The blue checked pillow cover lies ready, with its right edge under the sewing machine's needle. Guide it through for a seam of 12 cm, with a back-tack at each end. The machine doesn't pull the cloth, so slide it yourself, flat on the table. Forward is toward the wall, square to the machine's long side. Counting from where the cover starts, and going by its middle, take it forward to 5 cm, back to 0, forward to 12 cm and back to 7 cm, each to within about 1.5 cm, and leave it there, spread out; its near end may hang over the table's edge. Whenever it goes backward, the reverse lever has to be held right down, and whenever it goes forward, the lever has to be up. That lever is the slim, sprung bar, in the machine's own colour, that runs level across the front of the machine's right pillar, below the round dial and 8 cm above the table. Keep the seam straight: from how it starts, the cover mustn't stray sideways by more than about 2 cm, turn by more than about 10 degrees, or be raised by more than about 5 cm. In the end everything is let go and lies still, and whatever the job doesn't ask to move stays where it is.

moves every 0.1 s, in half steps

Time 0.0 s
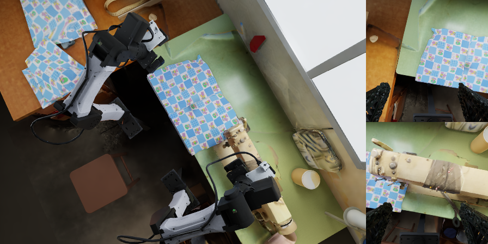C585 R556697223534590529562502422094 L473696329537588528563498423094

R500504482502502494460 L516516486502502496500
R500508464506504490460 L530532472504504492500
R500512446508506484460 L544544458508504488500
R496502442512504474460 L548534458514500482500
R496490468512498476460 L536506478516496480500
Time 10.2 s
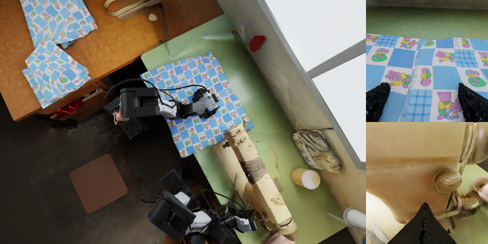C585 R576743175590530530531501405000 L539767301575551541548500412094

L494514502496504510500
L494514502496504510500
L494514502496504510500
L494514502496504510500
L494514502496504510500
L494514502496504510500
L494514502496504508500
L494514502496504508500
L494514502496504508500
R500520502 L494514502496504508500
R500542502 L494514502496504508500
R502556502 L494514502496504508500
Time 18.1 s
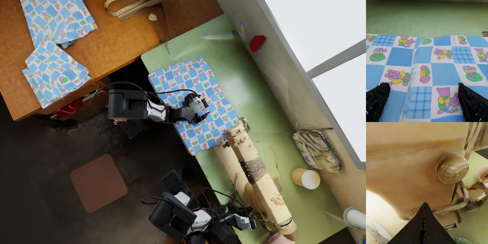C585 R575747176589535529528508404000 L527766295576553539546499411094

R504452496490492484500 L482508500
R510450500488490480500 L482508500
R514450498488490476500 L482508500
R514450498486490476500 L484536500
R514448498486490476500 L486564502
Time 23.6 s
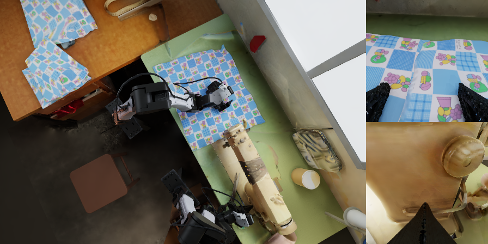C585 R578754176591525533535498406000 L556767310574554540548499412094

R504542504502506512500 L502516508
R502532502502506512500 L502516508
R500522500504506514500 L502516508
R498520500504506514500 L502516508
R498522500504506514500 L502516508
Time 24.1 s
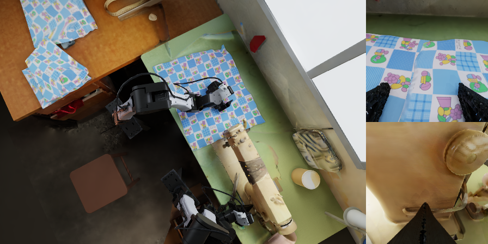C585 R579755176591525533535498406000 L556767310574554540548499412094

R498522500504506512500 L502516508
R498522500504506512500 L502516508
R498522500504506512500 L502516508
R498522500504506512500 L502516508
R498522500504506512500 L502516508
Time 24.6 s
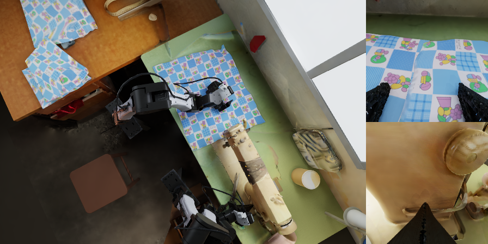C585 R579755176591525533534498406000 L556767310574554540548499412094

R496520500504504512500 L502516508
R496520500502504510500 L502516508
R496518500502504510500 L502516508
R496518500502504510500 L502516508
R496518500502504510500 L502516508
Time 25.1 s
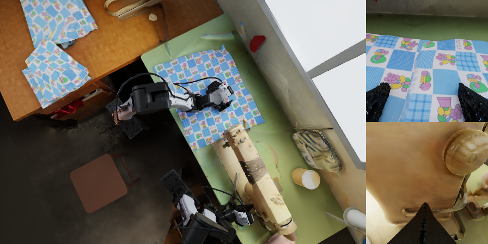C585 R579755176591526532533498406000 L556767310574554540548499412094

R496518500504502510500 L502516508
R496518500504502508500 L502516508
R494518500504502508500 L502516508
R496518500504502508500 L502516508
R496518500504502508500 L502516508
R496518500504502508500 L496514506
R494518500504502508500 L490512502
R496518500504502508500 L476512494
R496518500504502508500 L462514488
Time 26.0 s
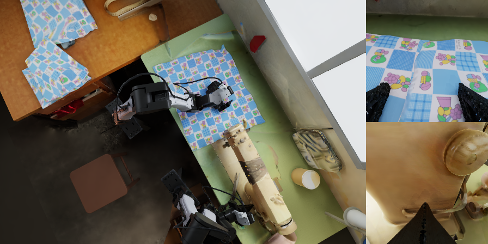C585 R579755176591526531533498406000 L555767310575553540548499412094

R494518500504502508500 L448512480
R494518500504502508500 L444510476
R496518500504502508500 L448510480500500506500
R496518500504502508500 L454512482500498506500
R496518500504502508500 L460512484500498506500
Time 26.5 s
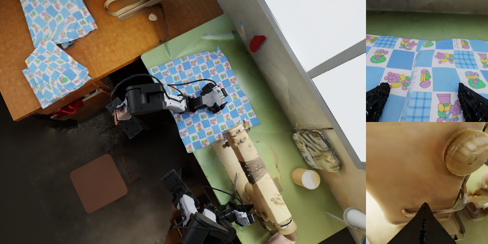C585 R579755176591526531533498406000 L549766307576553538546498411094

R494518500504502508500 L462510488500496506500
R496518500504502508500 L464510488500496506500
R494518500504502508500 L468510492500496506500
R496518500504502508500 L468510492500496506500
R496518500504502508500 L468510492500496506500
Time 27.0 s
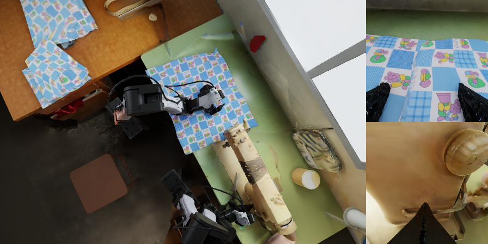C585 R579755176591526531533498406000 L545767305576552538545499411094

R496518500504502508500 L468510492500496506500
R494518500504502508500 L472510494500494506500
R496518500504502508500 L478510498500494506500
R496518500504502508500 L480508500500494506500
R496518500504502508500 L480508500500496506500
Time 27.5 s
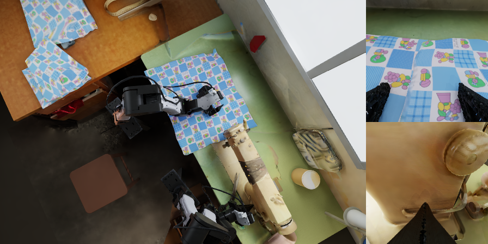C585 R579755176591526531533498406000 L544767304576552538545499411094

R494518500504502508500 L480510500500496506500
R494518500504502508500 L480508500500496506500
R496518500504502508500 L480508500500496506500
R496518500504502508500 L480508500500496506500
R496518500504502508500 L480508500500496506500
R496518500504502508500 L480508500500496506500
R496518500504502508500 L480508500500496506500
R494518500504502508500 L480508500500496506500
R496518500504502508500 L480508500500496506500
R496518500504502508500 L496496508500496506500
R496518500504502508500 L512482516500496506500
R494518500504502508500 L514466520500496508500
R494518500504502508500 L522444518500496506500
R496488500504502508500 L518418518
R496456500504502508500 L516390516
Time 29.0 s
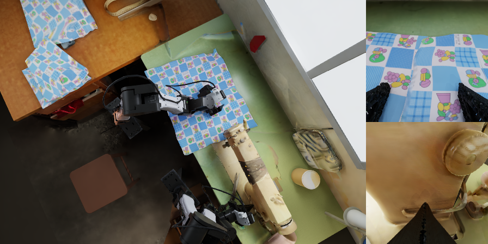C585 R579755176591526531533498405000 L545767304571560537546501411094

R490430496504500508500 L514370516504498488500
R484418494504498506500 L518354516506496482500
R484456496506498510500 L534356520508496472500
R488486498504498510500 L546360522510496464500
R498490498 L550370522510496462500
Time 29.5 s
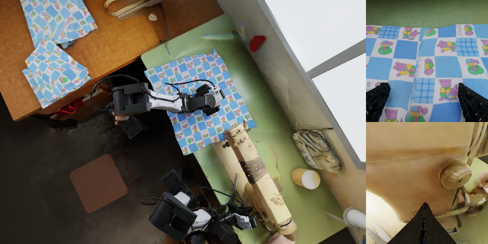C585 R576746177589533530530506405000 L539764303562571535545505411094

R506474492494496492500 L552374524510496460500
R510464490492496486500 L558368524512496456500
R510464490490496484500 L562364526512496454500
R510464492490496484500 L558372524512496456500
R510466496492494486500 L546398520510496462500
